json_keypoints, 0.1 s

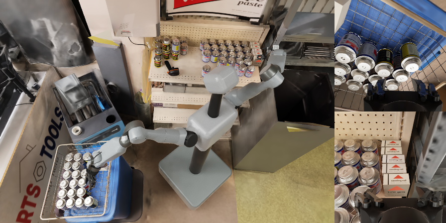R 135 -729 137, 49 -46 -74, -68 -73 0, 89. L 247 869 -99, -3 54 -84, -98 14 13, 61. Camera -381 694 1503, 39 -33 -86, -65 -76 0
{"right": {"points": [76.3, -674.7, 226.0, 172.6, -689.4, 137.2, 98.2, -769.3, 136.8]}, "left": {"points": [250.7, 804.8, 2.5, 207.1, 875.3, -93.2, 286.3, 863.7, -103.8]}}

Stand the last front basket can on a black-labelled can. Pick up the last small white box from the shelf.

{"right": {"points": [76.0, -674.7, 225.8, 172.5, -689.4, 137.2, 98.2, -769.3, 136.7]}, "left": {"points": [241.3, 818.3, 3.9, 193.6, 888.2, -90.5, 274.2, 881.0, -101.3]}}
